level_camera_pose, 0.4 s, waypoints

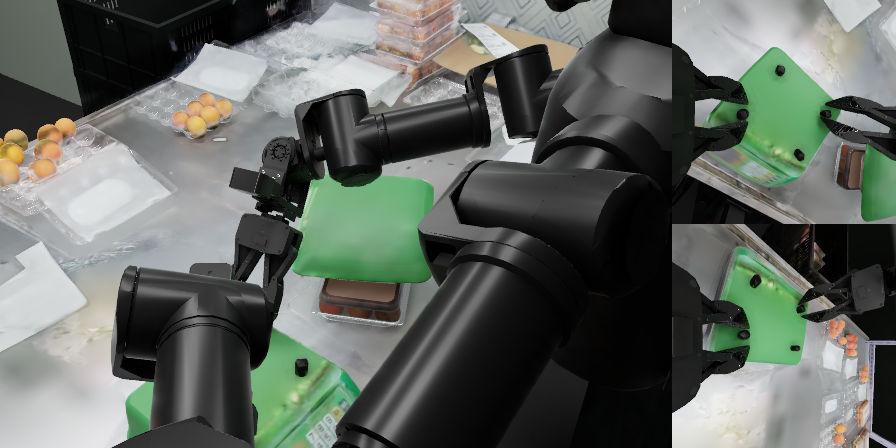R -138 781 777, -30 69 -65, -91 1 42, 30. L -138 777 597, 1 93 37, 100 0 -3, 29. Camera 878, 0 61 80, 100 0 0
R466695444470569435409501542030 L466694399501593537600500497029

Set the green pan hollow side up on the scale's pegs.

R465695445470569435410500543038 L465694399501593537600500497037
